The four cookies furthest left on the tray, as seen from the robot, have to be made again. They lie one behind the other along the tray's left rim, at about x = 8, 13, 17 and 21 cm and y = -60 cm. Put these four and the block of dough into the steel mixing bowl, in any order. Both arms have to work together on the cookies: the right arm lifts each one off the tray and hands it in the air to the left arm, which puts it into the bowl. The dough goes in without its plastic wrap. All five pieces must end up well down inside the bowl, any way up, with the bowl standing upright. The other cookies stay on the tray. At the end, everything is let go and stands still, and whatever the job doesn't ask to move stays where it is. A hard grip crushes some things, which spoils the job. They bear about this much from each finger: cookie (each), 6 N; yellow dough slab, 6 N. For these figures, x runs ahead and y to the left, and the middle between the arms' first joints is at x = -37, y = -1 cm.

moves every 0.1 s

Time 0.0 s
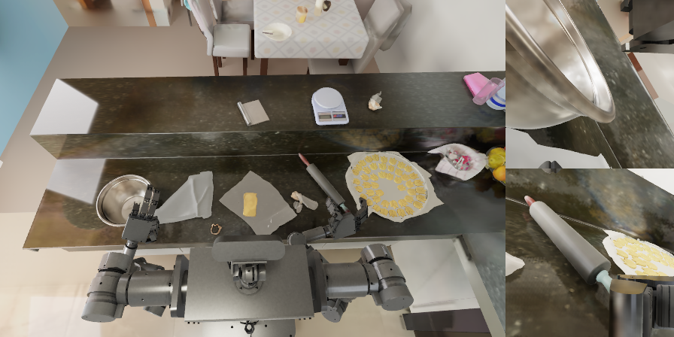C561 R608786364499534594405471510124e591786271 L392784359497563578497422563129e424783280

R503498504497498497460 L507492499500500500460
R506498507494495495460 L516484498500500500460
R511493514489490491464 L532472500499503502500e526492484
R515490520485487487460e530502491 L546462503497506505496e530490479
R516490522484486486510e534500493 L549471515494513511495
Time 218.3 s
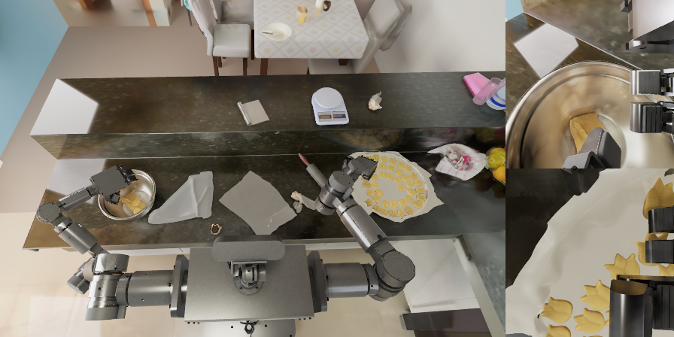C561 R641807412489598481404485476060e571718339 L361769377463593508535506594022e361768297

hold
R501500500497498497500
R503500499495497493500
R504501498493496491500
R505502496491496491500
R503503498494497494500
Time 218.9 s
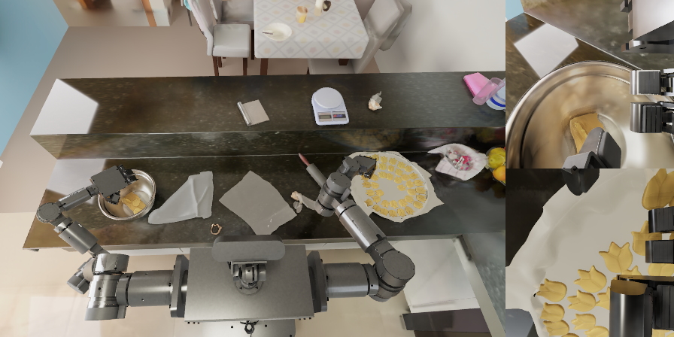C561 R642807412504596471404495472060e571720339 L361769377463593508535506594023e361768297

R502504499497498496500
R501503499
hold
hold
hold
R498502501500503500500
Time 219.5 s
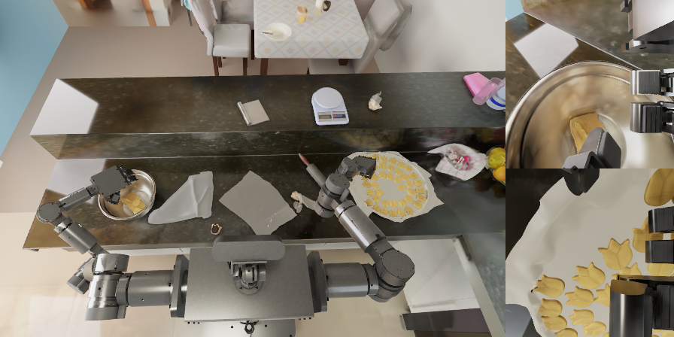C561 R643808412507595469404497471060e571722338 L361769377463593508535506594023e361768297

R496506501500506500500
R498506500500503500500
R500504499
R500503500
R500502500
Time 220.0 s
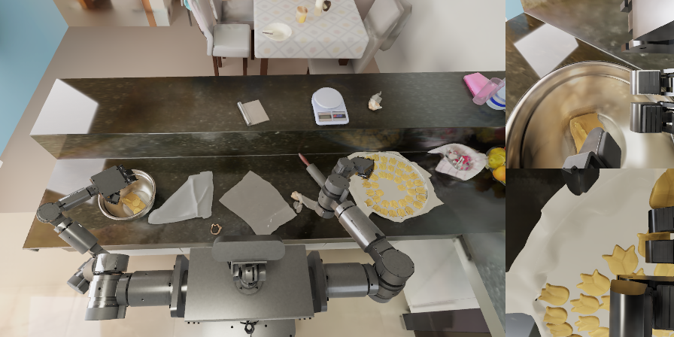C561 R642810412506595468403497474060e572724338 L361769377463593508535506594023e361768297

R499501501501500501500
R497501502
R497500502
R497500502501500501500
R496500503
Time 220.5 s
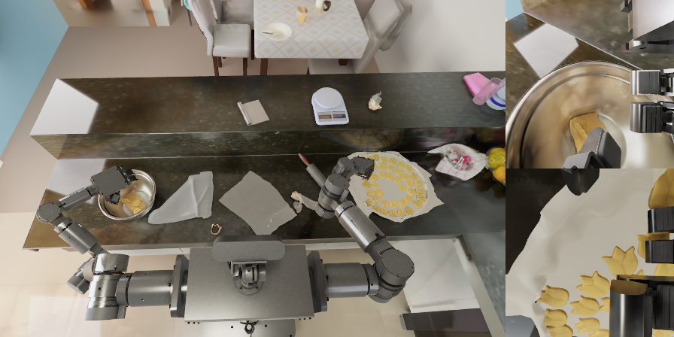C561 R642810412505595469403497475060e572724338 L361769377463593508535506594023e361768297

R497500503
R498500502
R498500501
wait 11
R499500501
R500499501501500502500
R500498500
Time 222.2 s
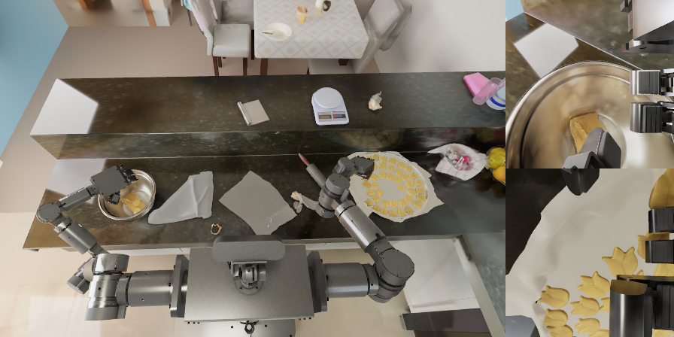C561 R642810412504595469403496475060e572723339 L361769377463593508535506593023e361768297

R499497500502501502500
R499497500503501502500
R500498500503500503500
R501498500503500504500
R501497500504500505500
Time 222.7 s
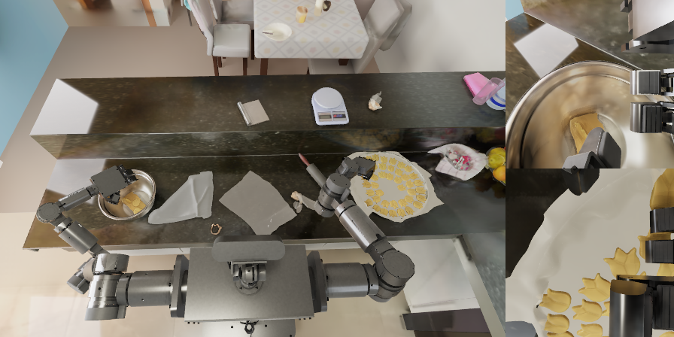C561 R642809412498596474403491475061e571721339 L361769377463593508535506593023e361768297

R501496499504500505500
R500496499505500505500
R500497500504500504500
R500497500502500502500
R500498500
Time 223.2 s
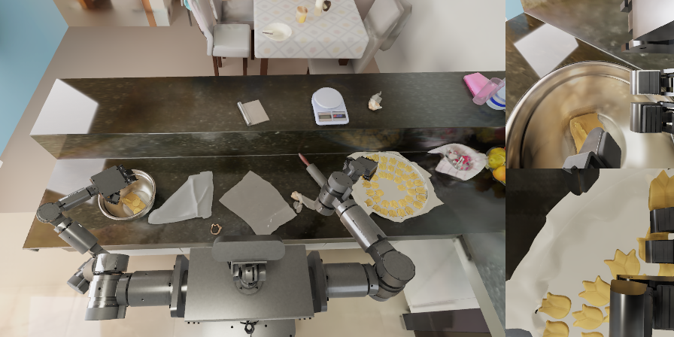C561 R642807412491598480404486475061e571718339 L361769377463593508535506593023e361768297

hold
hold
hold
R501499501500498501500
R501498501501497501500
R502498501501495501500
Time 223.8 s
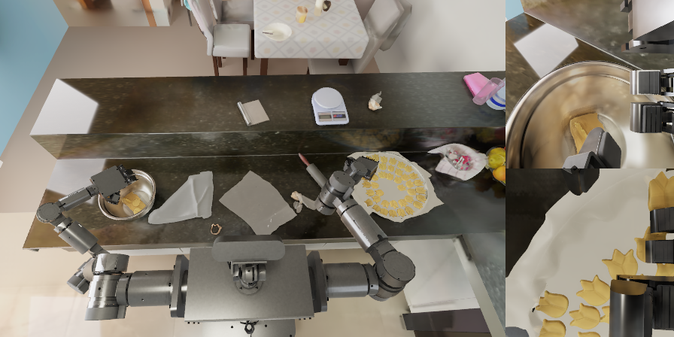C561 R642807412491598480405485471061e572717339 L361769377463593508535506593023e361768297

R503499501500492500500
R505499502500490500500
R506500502500489501500
R506500502500489501500
R506501503500489500500
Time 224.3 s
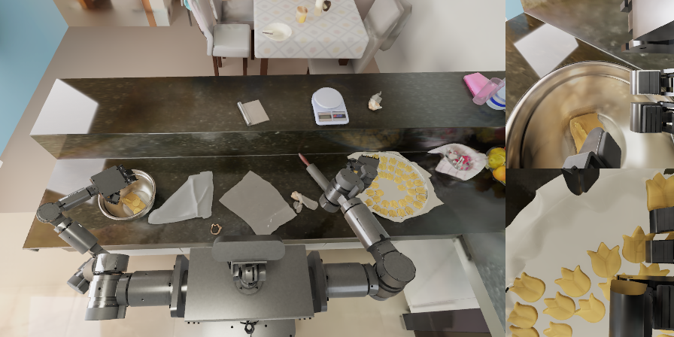C561 R645806413495597478413485453060e576717341 L361769377463593508535506593023e361768297

R506501503500489500500
R506500503500488500500
R505501503500489499500
R504502503500491499500
R503503502500493498500
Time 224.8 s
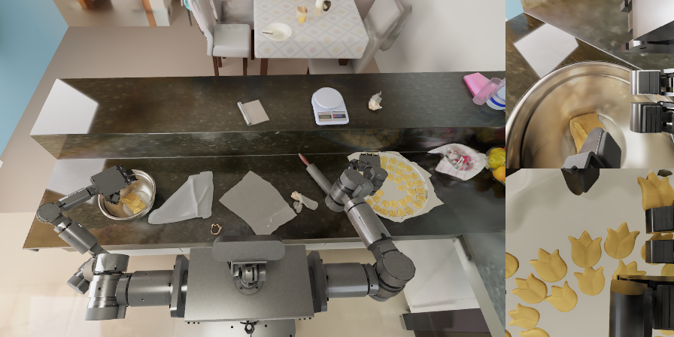C561 R648806415502598478423487437058e582720343 L361769377463593508535506593023e361768297

R502503501499495497500
R503503500499498497500
R504503500499500496500
R505502500499500497500
R507500499499500498500
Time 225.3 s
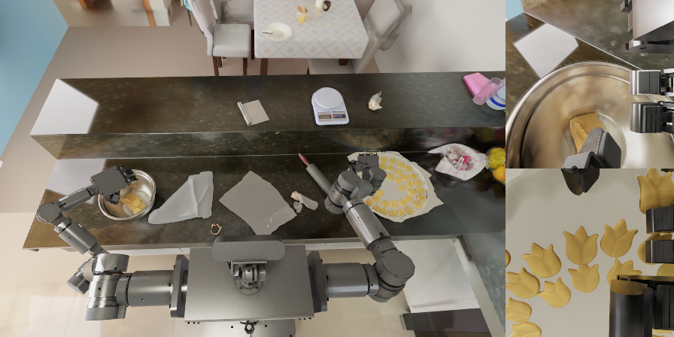C561 R649808416507597477425490435059e582723342 L361769377463593508535506593023e361768297

R505500499
hold
hold
hold
hold
R502497500500500500482
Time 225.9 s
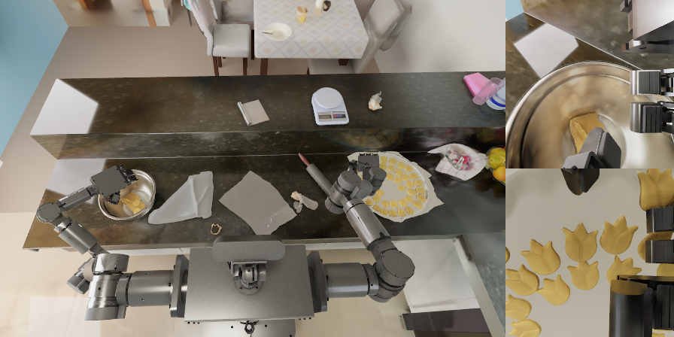C561 R650808416508597476425490435048e582724342 L361769377463593508535506593023e361768297

R503495500500500500482
R503495504504499499506
R502496509508497499500
R501498512511497499500
R500499514512497499500
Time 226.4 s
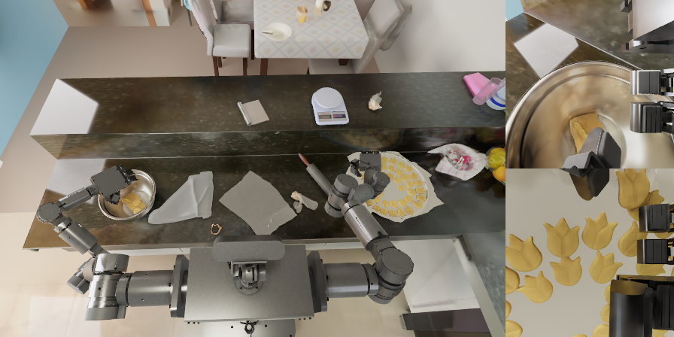C561 R651806420510599490427500431039e583730341 L361769377463593508535506593023e361768297

R501501513512497500500
R502501513512497499500
R502502513512497499500
R501503513512497500500
R502504513512497499500
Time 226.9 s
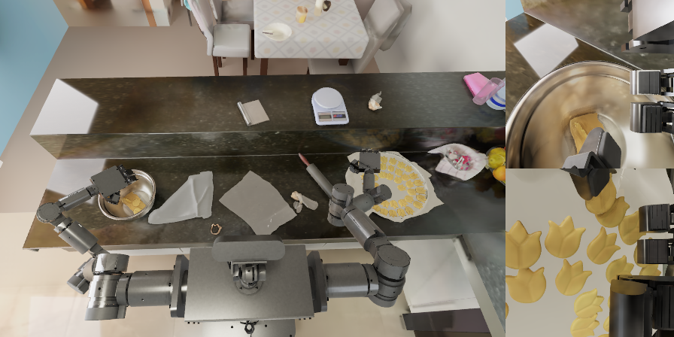C561 R651806428511599513432517429040e588743337 L361769377463593508535506593023e361768297

R501505513512496499500
R501505510510497500500
R502505507507499500500
R501503503503500501500
R501500500
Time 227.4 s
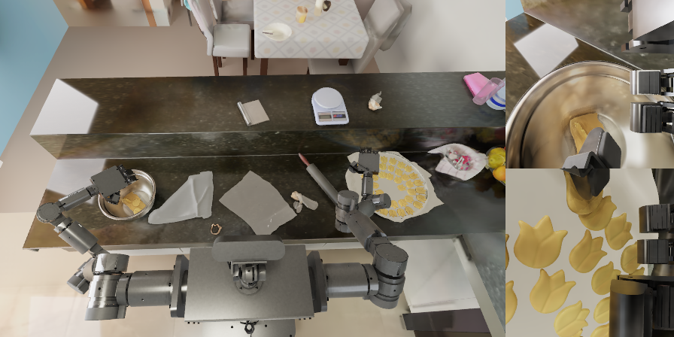C561 R652809432511596526434526429040e596751334 L361769377463593508535506593023e361768297

hold
hold
hold
R499502501
R499504501501499500500
R500505500
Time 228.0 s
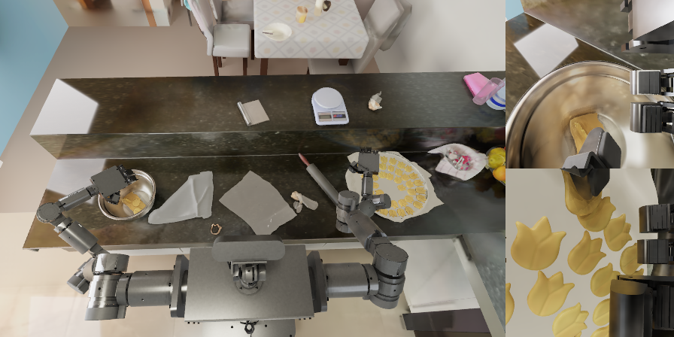C561 R652809432510596527434527429040e597751334 L361769377463593508535506593023e361768297

R501505500
R500504500
R500503500
R502501500500501500500
R503500500500503499500
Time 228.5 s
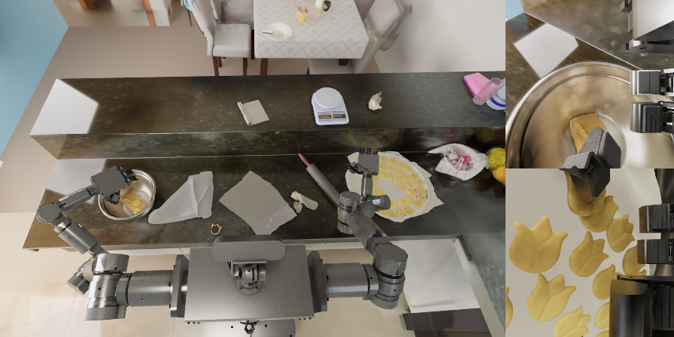C561 R652810432510596527434527430039e598752333 L361769377463593508535506593023e361768297

R504500500500504499500
R505500500500504500500
R504500501
R502500501499502500500
R500501500
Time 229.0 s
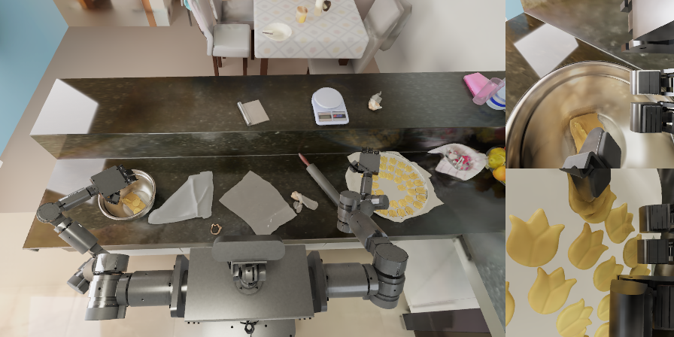C561 R654810433512596526430527434038e597751334 L361769377463593508535506593023e361768297

hold
hold
hold
R499500499
R498500499
R497500500
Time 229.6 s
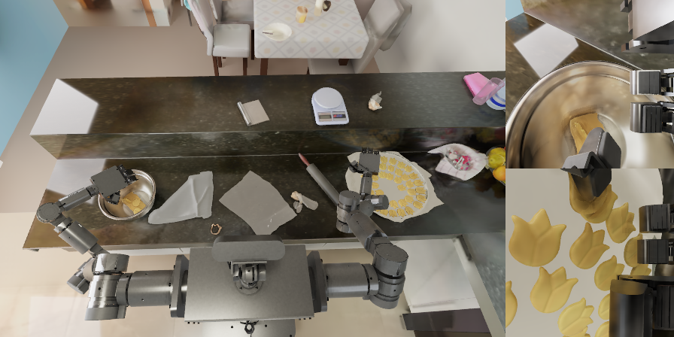C561 R654810432513596526430527434038e597751334 L361769377463593508535506593023e361768297

R497500500
R498498499
R499496499
R499493500
R499491501
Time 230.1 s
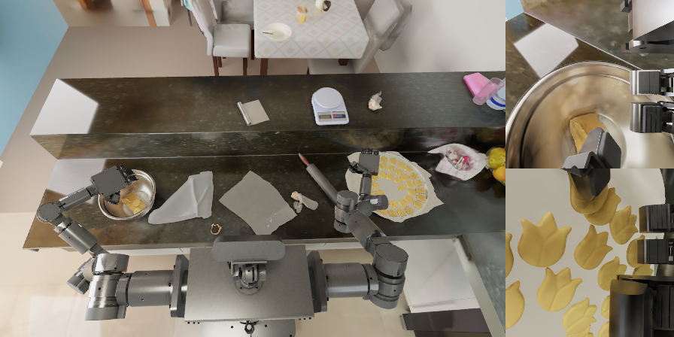C561 R653809431513596525430527434040e595751334 L361769377463593508535506593023e361768297

R499494499498494498500
R499498498496488496500
R500501497495484494500
R500501495494481493500
R501500495493481492500
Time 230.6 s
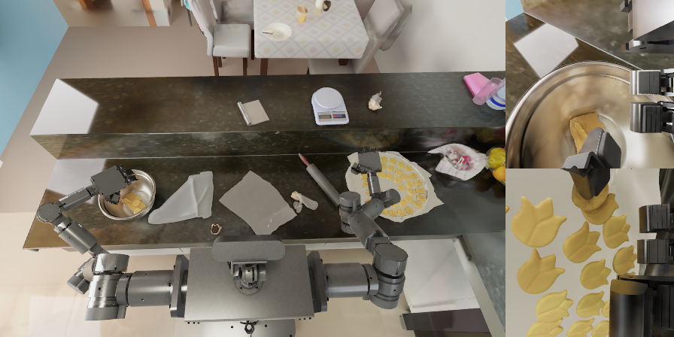C561 R652807431515597522453526416040e603752333 L361769377463593508535506593023e361768297

R500501496493481492500
R500502496494481493500
R500502495494481494500
R501502496495487495500
R501502498497492497500
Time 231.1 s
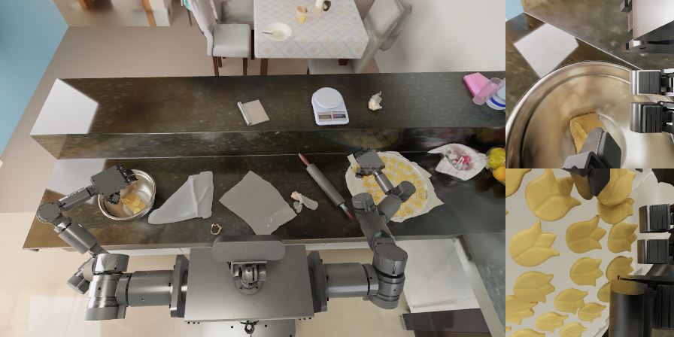C561 R652810428520597516484520403040e618751332 L361769377463593508535506593023e361768297

R500501499499496499500
hold
hold
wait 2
R501499500500500499500
R502499499499501499500
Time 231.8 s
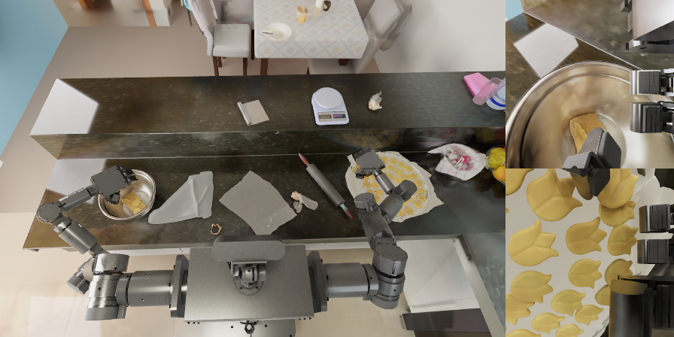C561 R653809428521596516486519403040e621750332 L361769377463593508535506593023e361768297

R501503499
R500505499
R500504499
R500503501
R500503500
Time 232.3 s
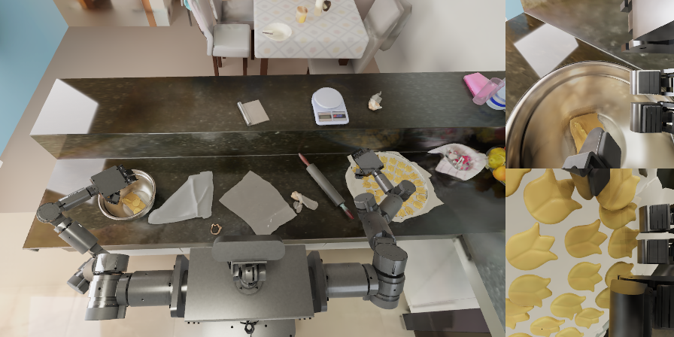C561 R652811428521596516486519403040e621750331 L361769377463593508535506593023e361768297

R501502500
hold
hold
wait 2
R500501499
R500502499
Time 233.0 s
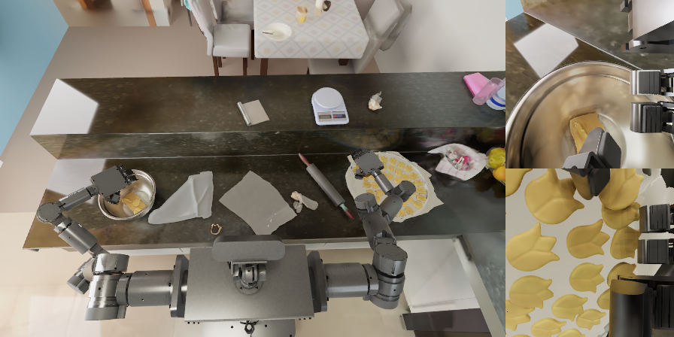C561 R652812428521596516486519403040e621750331 L361769377463593508535506593023e361768297

R500502500
R500502500
hold
hold
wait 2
R500501500500500500494
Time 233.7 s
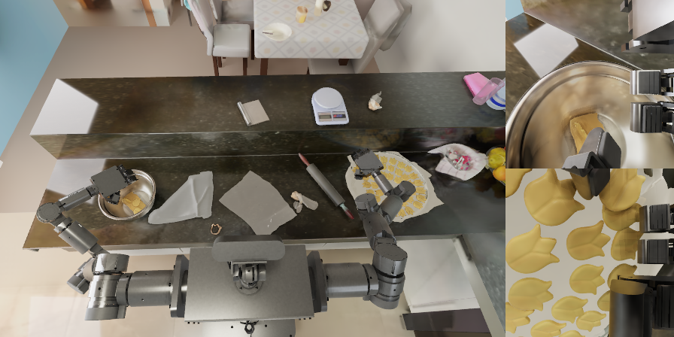C561 R652812428521596516486519403039e622751331 L361769377463593508535506593023e361768297

R500501500500500500494
hold
hold
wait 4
R499502500
R498503500
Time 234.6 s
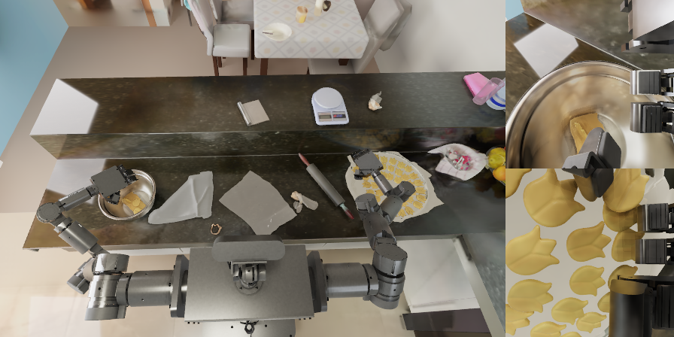C561 R652813428521596516486519403034e622751331 L361769377463593508535506593023e361768297

hold
hold
hold
hold
R500500500500500500490
R500500500500500500490
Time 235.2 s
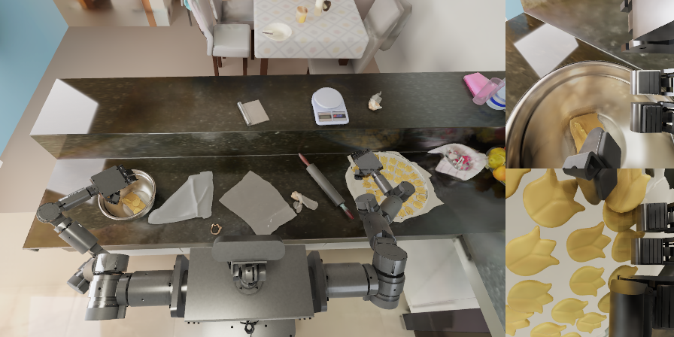C561 R652813428521596516486520403026e622751331 L361769377463593508535506593023e361768297

hold
hold
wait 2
R500499500
R500497500
R501497499
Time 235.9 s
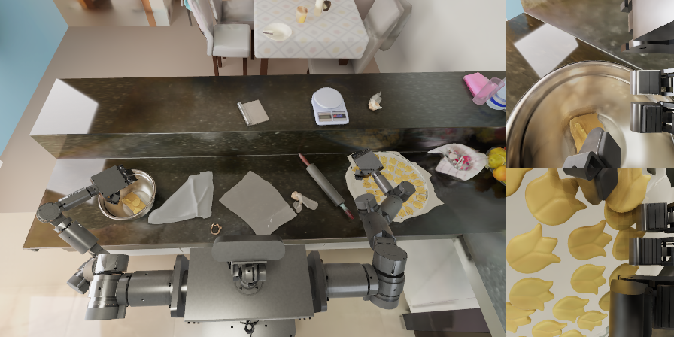C561 R652812428522596516486519403025e621751331 L361769377463593508535506593023e361768297

R500497500
R500496500
R500496500
R500495500
R500494499
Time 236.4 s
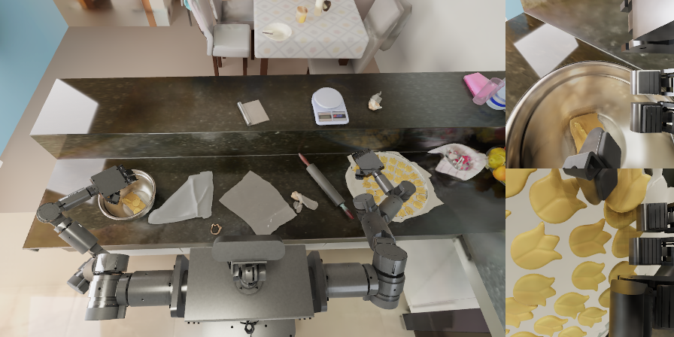C561 R653811427522596516486519403026e620751331 L361769377463593508535506593023e361768297

R500493499
R500491500
R500489499
R501487499
R500493500
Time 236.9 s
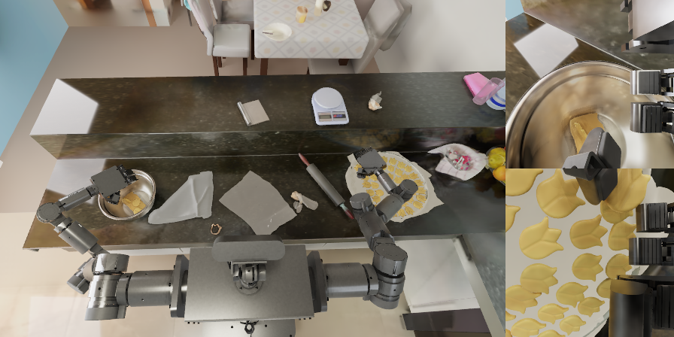C561 R653806427522596516486519403025e617752332 L361769377463593508535506593023e361768297

hold
hold
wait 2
Re500513491
Re503524482
Re507525478
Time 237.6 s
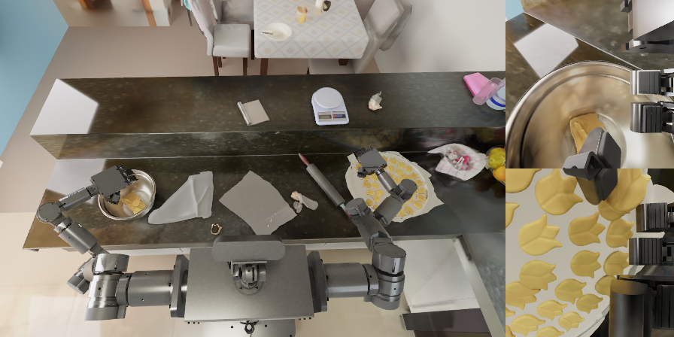C561 R653805427522596516486519403026e618756328 L361769377463593508535506593023e361768297

Re511524475
R496501500e515523472
R495504497e520523468
R490504498e525520467
R487504500e530514467
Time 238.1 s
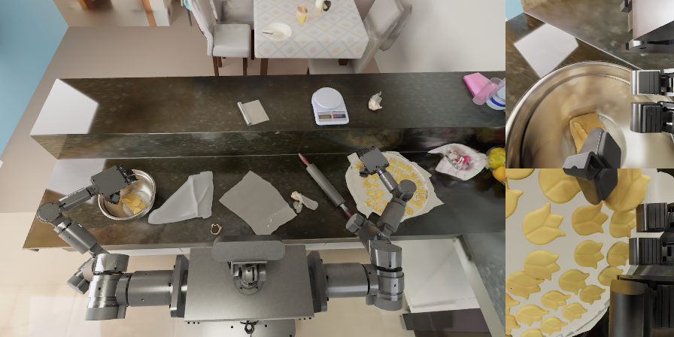C561 R656804427524596516485520403026e626763319 L361769377463593508535506593023e361768297

R485505500500498503500e535509467
R486506499499498502500e539503468
R486507497498499503500e516504483
R486509497498499503500e517501485
R491505500e509501492
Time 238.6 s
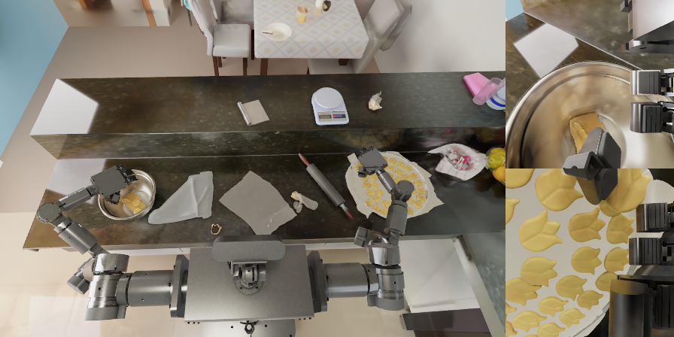C561 R655805427523596516485520403026e634765312 L361769377463593508535506593023e361768297

R493504498e513498491
R494502500e504501496
R493502500e508498496
R493501502e499500500
R498501500e504499498
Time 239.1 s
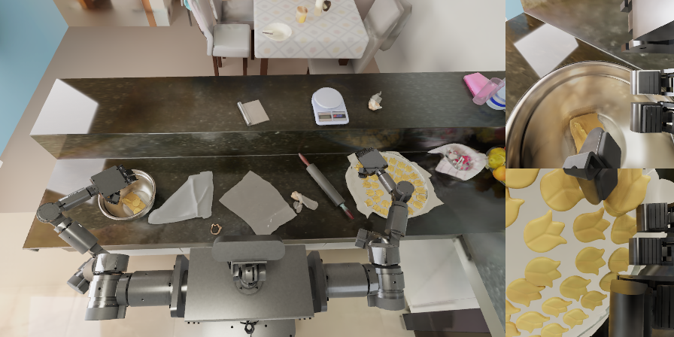C561 R654805427522596516485520403026e635765311 L361769377463593508535506593023e361768297

R496501500e498501501
Re504499498
R498501500e498500502
R502499500e503498499
R497501501e497500502
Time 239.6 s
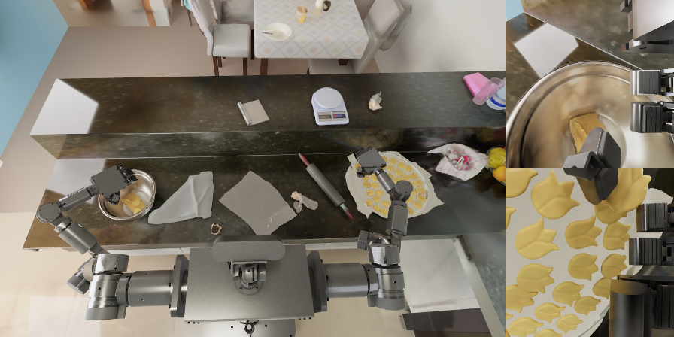C561 R653805427522596516485520403026e636765310 L361769377463593508535506593023e361768297

Re503499498
R497500501e497500502
Re503499499
Re497500502
Re503499499
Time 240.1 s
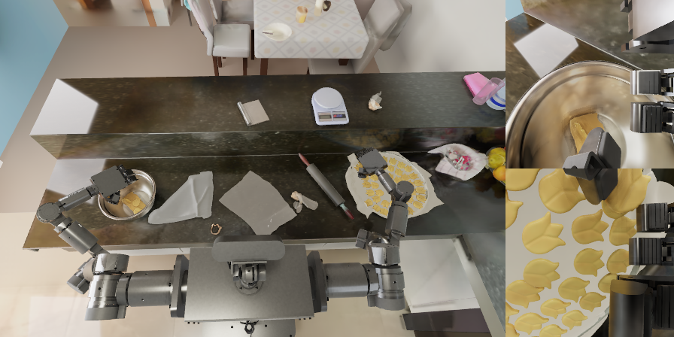C561 R653805427522596516485520403026e635765311 L361769377463593508535506593023e361768297

R498501500e497500502
R502500499e503499498
R498501501e497500502
Re503499499
Re497501501
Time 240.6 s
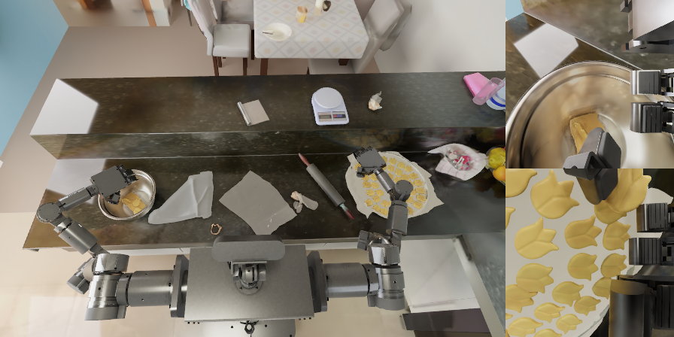C561 R653805427522596516485520403026e636765311 L361769377463593508535506593023e361768297

R502500499e503499498
R497500500e497501502
Re503499498
R498501501e497500503
R501500500e503499499
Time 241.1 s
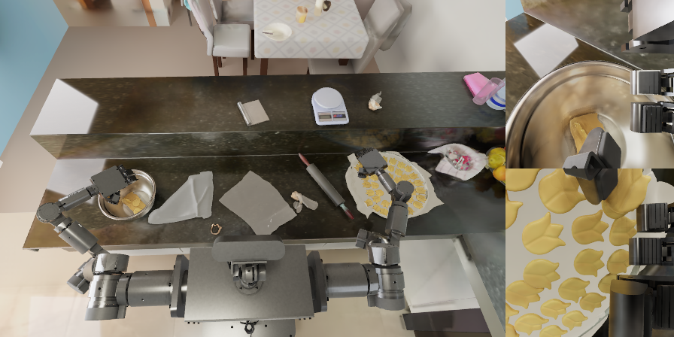C561 R653805427522596516485520403026e635765311 L361769377463593508535506593023e361768297

Re497501502
Re503499499
Re497500502
Re503499499
Re497500502
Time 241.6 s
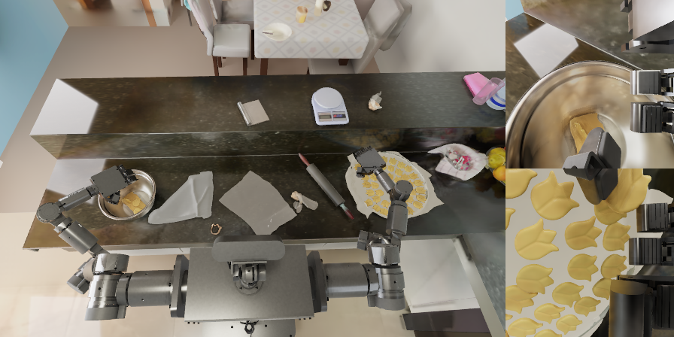C561 R653805427522596516485520403026e636765310 L361769377463593508535506593023e361768297

Re503499499
R498500501e497500502
R503500499e503499499
Re497500502
R502500499e503499498
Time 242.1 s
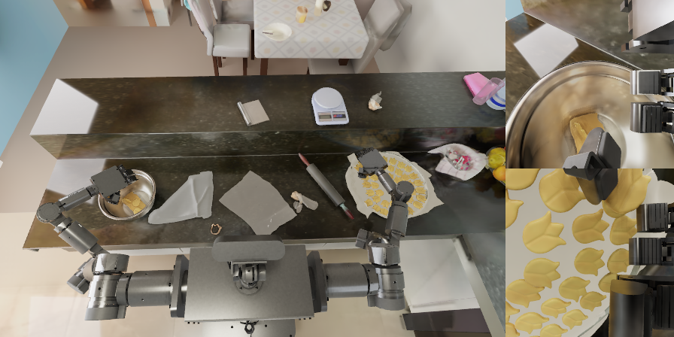C561 R653805427522596516485520403026e635765311 L361769377463593508535506593023e361768297

R498501500e497500502
Re503499499
R498500501e497500502
Re503499499
Re497501502
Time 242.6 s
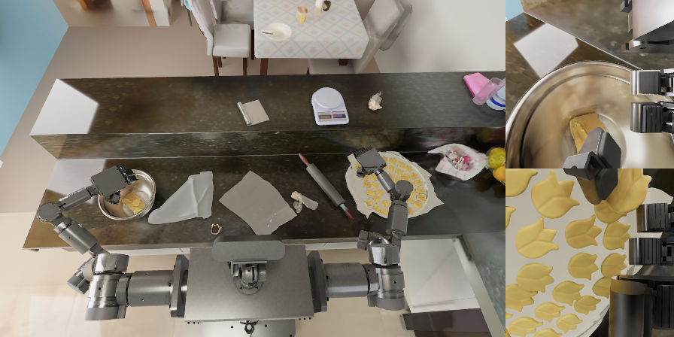C561 R653805427522596516485520403026e636765311 L361769377463593508535506593023e361768297

Re503499498
Re498500502
Re503499498
R497501501e497501502
Re503499499
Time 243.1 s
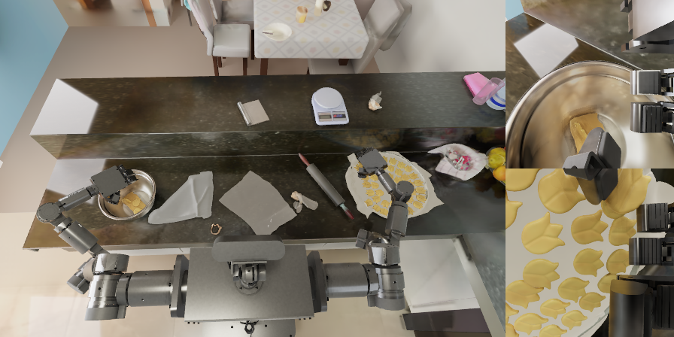C561 R653805427522596516485520403026e635765311 L361769377463593508535506593023e361768297

Re497501502
R502500499e503499498
hold
hold
hold
